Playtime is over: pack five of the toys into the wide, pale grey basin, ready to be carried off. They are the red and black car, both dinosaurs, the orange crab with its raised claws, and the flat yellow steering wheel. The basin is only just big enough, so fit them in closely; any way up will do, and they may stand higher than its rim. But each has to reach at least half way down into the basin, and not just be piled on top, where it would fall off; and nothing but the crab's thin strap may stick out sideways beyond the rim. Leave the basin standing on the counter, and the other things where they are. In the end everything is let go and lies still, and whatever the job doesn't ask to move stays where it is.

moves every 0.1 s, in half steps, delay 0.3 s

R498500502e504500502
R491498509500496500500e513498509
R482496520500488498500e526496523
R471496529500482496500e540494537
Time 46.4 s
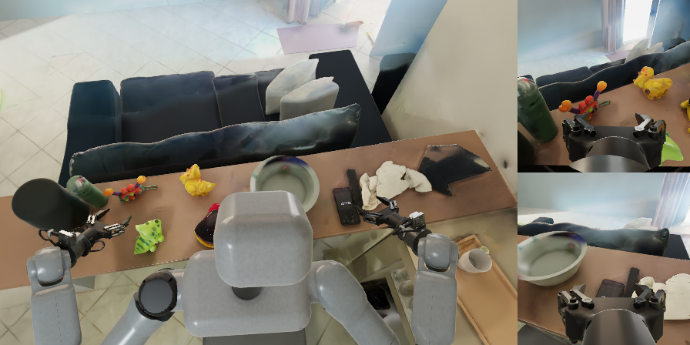C562 R598756355465560572590501543090e601720212 L375756344526559577595500468089e385724205

R462494538500478496500e551490548
R451494545500474496500e560488561
R440494552501468494500e566484576
R428494554501464494500e569482590
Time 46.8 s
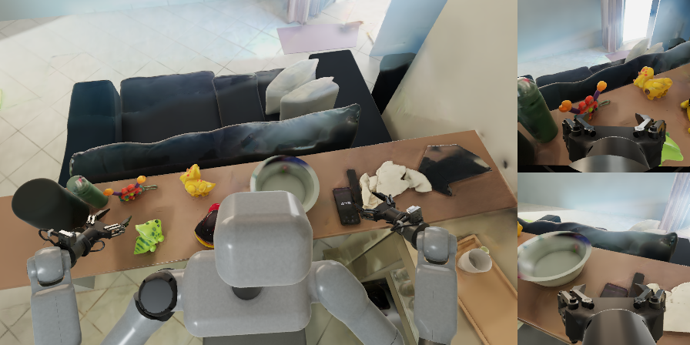C562 R594755359460560569586499550090e606719217 L375756344526559577595500468089e385724205

R415494557501460494500e569478604
R403496556501456492500e568476618
R394498553501452492500e562474634
R382498549501450492500e553470645
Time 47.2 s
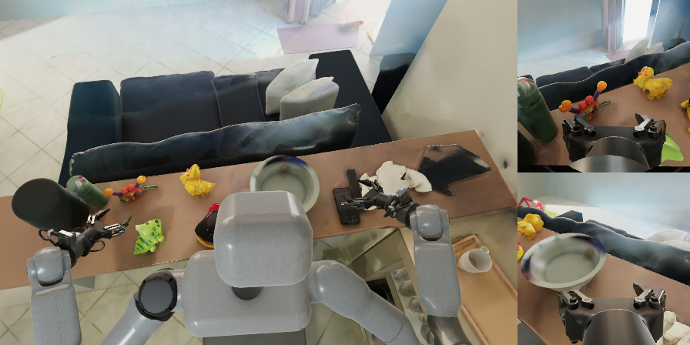C562 R582754368448561560573496568090e618716232 L375756344526559577595500468089e385724205

R374500545499450490500e541468655
R364504533499446490500e528466664
R356506524499444490500e513464670
R353510516499444488500e497464675
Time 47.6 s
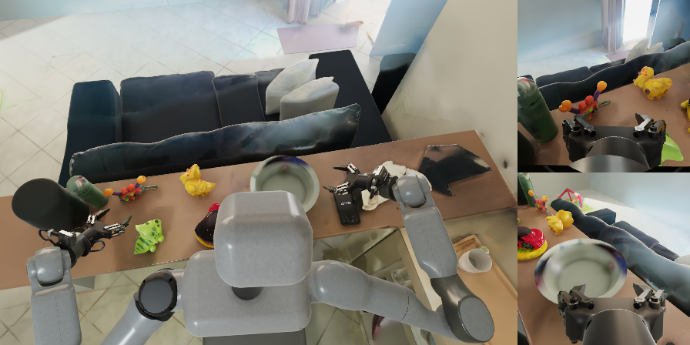C562 R561753378435564542548492587090e629711257 L375756344526559577595500468089e385724205

R349510503499444488500e479466675
R348512491499444488500e461464671
R349514481501444488500e446464665
R352516472501444488500e430466659
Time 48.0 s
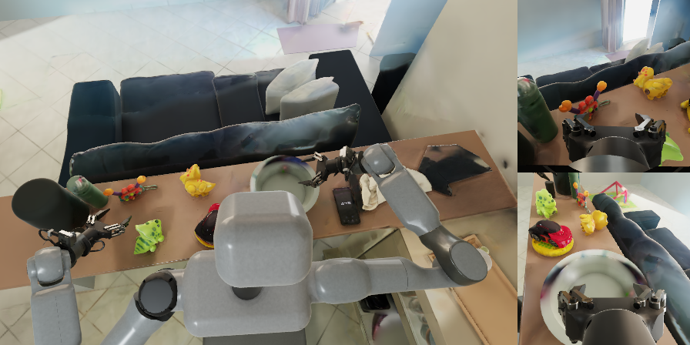C562 R534754382429569516512490599090e631705289 L375756344526559577595500468089e385724205

R357520460499444488500e415468650
R365522451499446488500e404472638
R373526444502450486500e398474624
R384526437501452488500e391478609
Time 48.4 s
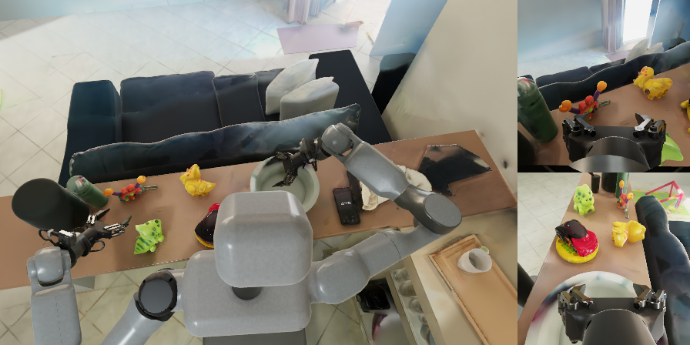C562 R506756378434574490474490596090e620698320 L375756344526559577595500468089e385724205

R393526432501454488500e389480594
R405526433501456488500e389482580
R415524432499460490500e392486569
R428524438499464490500e402488554
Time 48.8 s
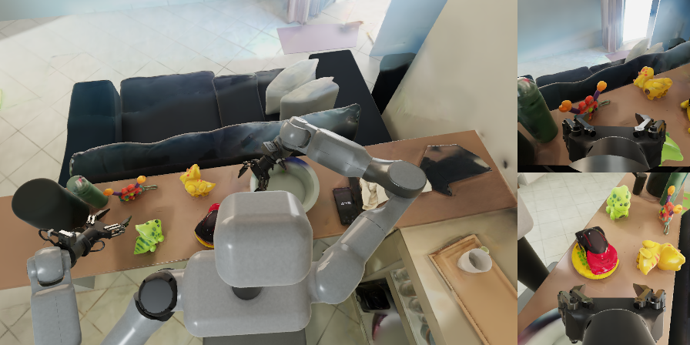C562 R482761367447579470443493582090e601693342 L375756344526559577595500468089e385724205

R440522443501470492500e411492543
R449518450503474494500e424494532
R462516458501478494500e439496523
R473512469500484496500e454496517
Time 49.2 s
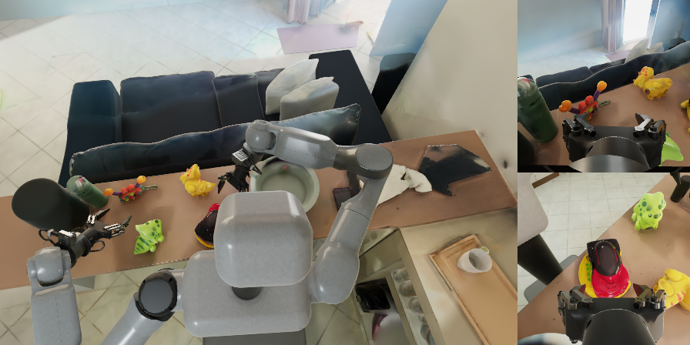C562 R467765355461582458424497564090e582690355 L375756344526559577595500468089e385724205

R484508482500492498500e473498509
R494506495e490500503
hold
hold
